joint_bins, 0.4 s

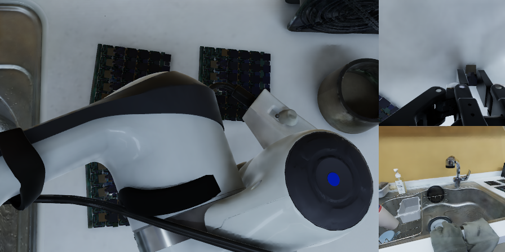R joints 28 56 -75 -110 61 113 150, 493 -349 14, -1 0 -100, -67 -74 0, 16. Camera 453 -208 699, 23 -13 -97, -3 -99 12

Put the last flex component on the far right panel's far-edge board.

129 127 125 128 126 126 128 5
